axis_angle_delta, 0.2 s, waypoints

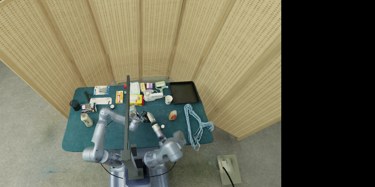R 390 -37 105, 8 99 9, 99 -8 7, 31, tips -11 96 125, -22 126 148, -25 79 87, -35 84 69, -49 88 54. L 396 -9 177, 4 -38 -92, 91 40 -12, 33, tips -13 84 132, -2 113 159, 12 71 99, 28 78 86, 43 81 74. Camera -168 -49 1384, 54 0 -84, -3 -100 -2

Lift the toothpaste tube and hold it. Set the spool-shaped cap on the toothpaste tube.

right position: 0.0 -0.1 -0.3; rotation: -0.65 0.71 -0.25 0.5; gripper: 2.4; thumb: 0.0 0.0 0.0; index: 0.0 0.0 0.0
left position: -0.3 0.0 -0.3; rotation: 0.01 -0.31 -0.95 12.7; gripper: 2.8; thumb: 0.0 0.0 0.0
